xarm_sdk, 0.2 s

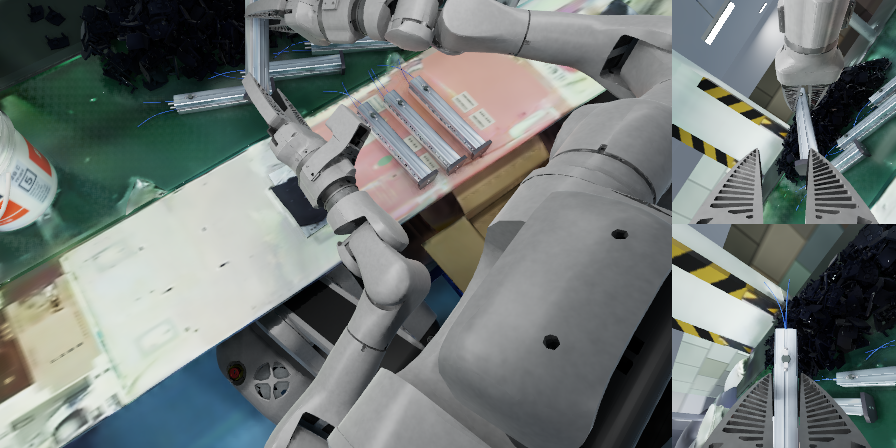R 459 -309 225, 89 16 -44, -29 -53 -79, 33. L 321 -182 244, 95 -31 -9, -25 -51 -83, 63. Base. Camera -76 102 834, 23 -28 -93, -77 -64 0
right.set_servo_cartesian([458.7, -308.6, 224.8, -118.8, -25.0, -66.5])
right.set_gripper_position(237)
left.set_servo_cartesian([320.8, -182.2, 243.8, -96.3, -33.7, -104.7])
left.set_gripper_position(445)
base.move(0.0, 0.0, 0.0)

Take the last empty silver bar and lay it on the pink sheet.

right.set_servo_cartesian([446.1, -332.0, 215.4, -121.1, -26.0, -66.3])
right.set_gripper_position(0)
left.set_servo_cartesian([306.6, -155.7, 249.2, -95.9, -33.5, -104.5])
left.set_gripper_position(454)
